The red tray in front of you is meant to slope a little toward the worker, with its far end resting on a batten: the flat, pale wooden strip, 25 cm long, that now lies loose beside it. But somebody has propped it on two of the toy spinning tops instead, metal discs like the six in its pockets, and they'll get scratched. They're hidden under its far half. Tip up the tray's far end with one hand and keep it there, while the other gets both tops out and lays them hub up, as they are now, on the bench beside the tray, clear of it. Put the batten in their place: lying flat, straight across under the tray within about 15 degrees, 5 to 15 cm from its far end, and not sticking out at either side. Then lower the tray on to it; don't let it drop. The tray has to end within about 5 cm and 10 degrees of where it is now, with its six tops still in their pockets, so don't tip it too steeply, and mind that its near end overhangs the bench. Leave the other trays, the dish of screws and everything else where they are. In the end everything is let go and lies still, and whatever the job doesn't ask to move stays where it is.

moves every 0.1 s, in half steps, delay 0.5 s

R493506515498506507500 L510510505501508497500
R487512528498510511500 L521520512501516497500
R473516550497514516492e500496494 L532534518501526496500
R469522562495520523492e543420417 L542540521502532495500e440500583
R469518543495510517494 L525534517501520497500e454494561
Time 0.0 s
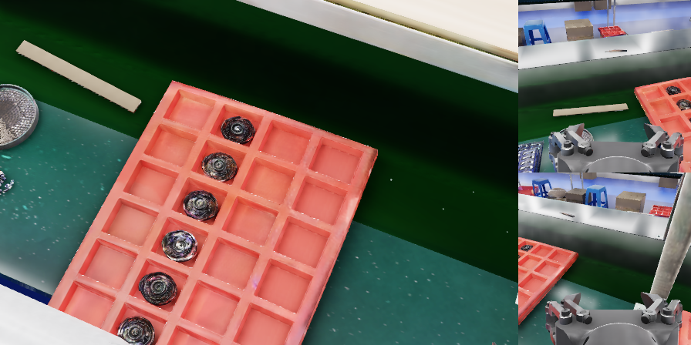C564 R576697291498559581600498504090e502680186 L401698362552555566579499439090e343656229

R463538532488508515492e591372402 L521534512499518498500
R462538548490514519493 L531532515501524496500
R455540548489510517495 L530534519501524496500
R457534551491508512492e572462500 L528534518501522496500
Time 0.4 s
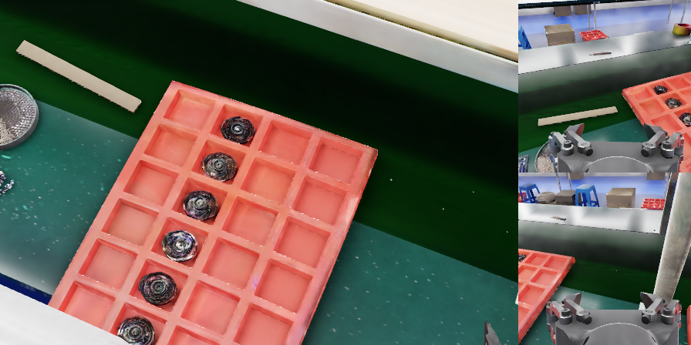C564 R574698299501559581599508493086e503678185 L407702364562552558569498428090e338657236

R461530558494508508493e565484515 L529532515501522496500
R456530562494508508494 L528534518501524496500
R471516544498504505500 L517524513499514498500
R470512547501502502493e540504524 L515524514499514498495
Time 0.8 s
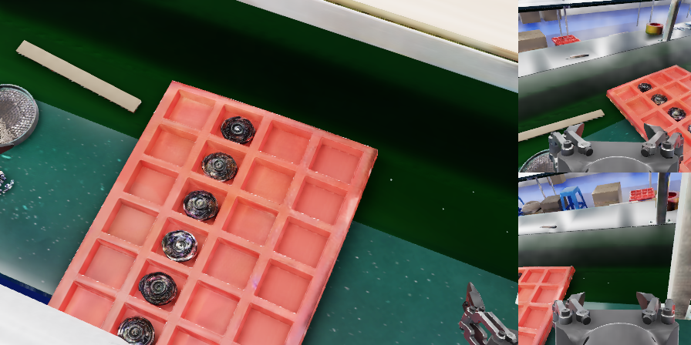C564 R570702308503562579596519481077e517660170 L413708367572550548557497418090e330658250

R473524554499506498493e550506533 L527528512501520497495
R461530563497504499495 L528532520503524497500
R472516546 L517524513501516497500
R474514547499500498493e545506537 L516524516499514498500
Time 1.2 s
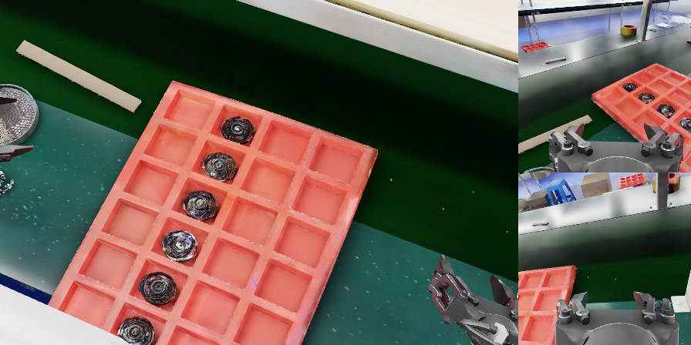C564 R564709318505565576593524473070e528658173 L419713370581547536543496410090e327661263

R478526552497504492493e555506548 L526528514501520497500
R465532563497500491495 L528532520503524497500
R473520544 L517524513501514497500
R478516546500500494494e534514547 L516524516499514498500
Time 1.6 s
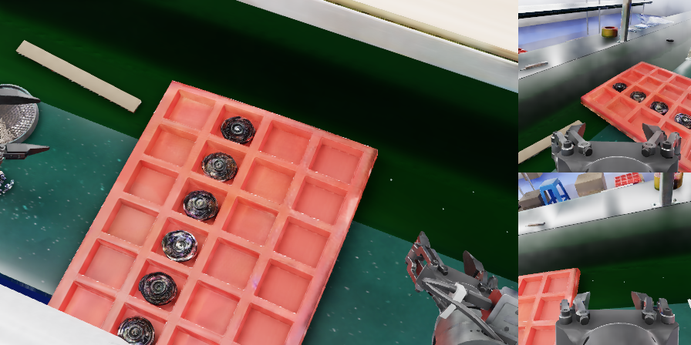C564 R559713328509566575592523469064e535661180 L424718372586545525530497405085e328663275

R478526552499504490494e528526562 L526528514501520497500
R465532563496500489495 L531530521501522496500
R476516547 L519522512499514498500
R474516547501500496493 L519524517501514497500
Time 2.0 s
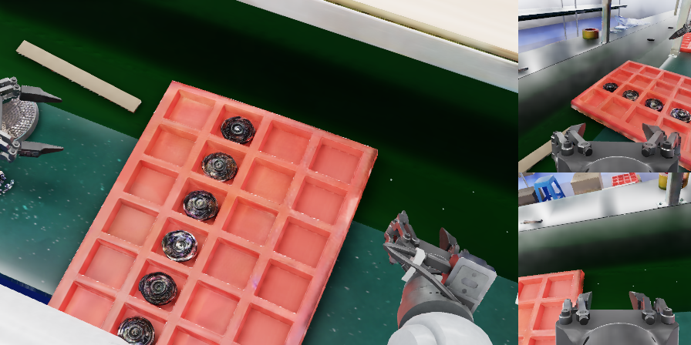C564 R554718338513567573592519467058e542665189 L429722374590542514516498401085e331667286

R478526552499502490493 L526528514502520495500
R466532559499502492495e431576563 L530530519501520496500
R474520545e431562544 L518522515499514498500
R473518537500502500494 L515516514499512498495e520498546
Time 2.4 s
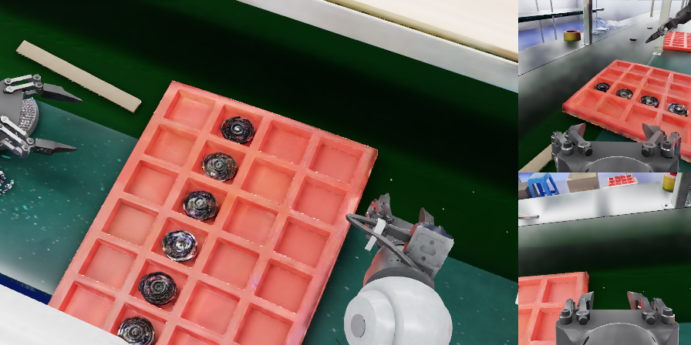C564 R550724347518567572593512465052e545671200 L434727377592540502503498400085e336671297

R482516534499502496494 L516518509499512498495e518494545
R480514535501502497495 L513518508500510500500
R482514528499502498500 L511514507500508500500
R486512520 L510512505501508497500
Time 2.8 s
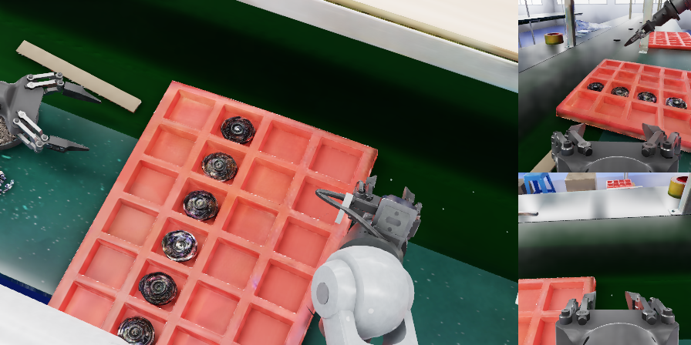C564 R546728356523566571593505464046e538681210 L439731379592538490489499401085e344675306

R487508517 L508510506e506488528
R490508514501500497500 L506510504500504500500e499484526
R493508511e472512512 L501510502
R491508510 L503504503500504500500
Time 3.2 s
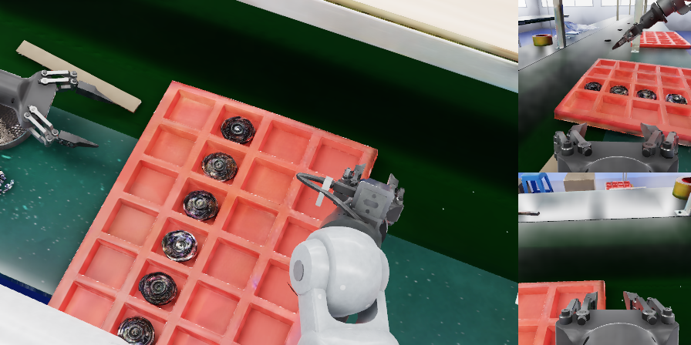C564 R543731362526566570593502463040e528689216 L441734381591537483482500402081e348674314

R494506508 L504504501
R497506510499502498500 L507506502499504498500e503488520
R496504508 L504506501e499484522
R493504505 L499506503
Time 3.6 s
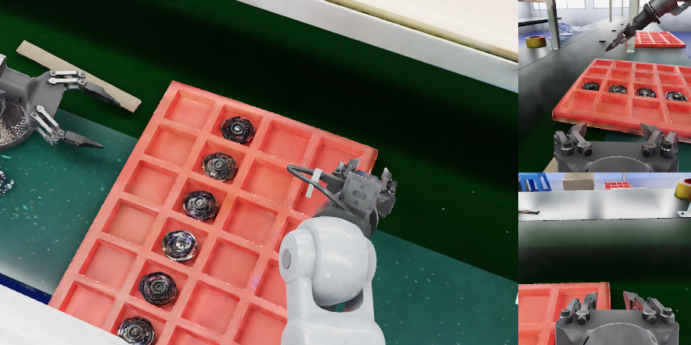C564 R542733365528565570593501463040e522692219 L443736382591536480478501402081e350673319

hold
hold
hold
hold
